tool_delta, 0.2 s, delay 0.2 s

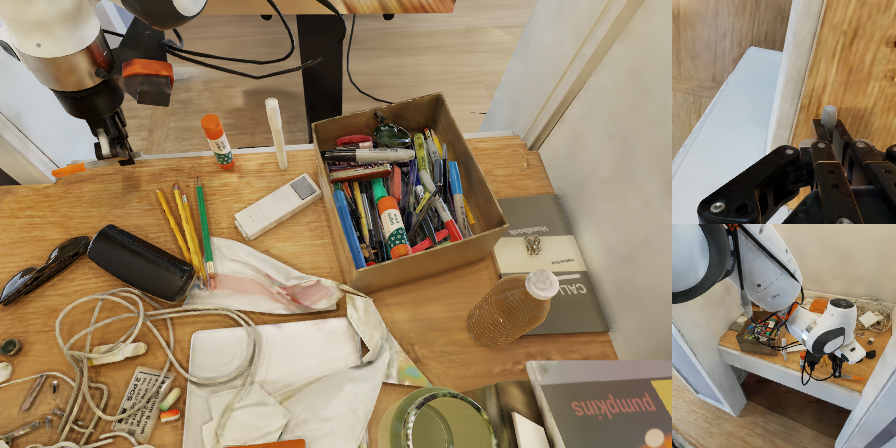R -322 516 381, -10 99 -3, 27 0 -96, 9. Camera 553, 0 89 45, 100 0 0

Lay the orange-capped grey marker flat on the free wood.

R497507519501500501491
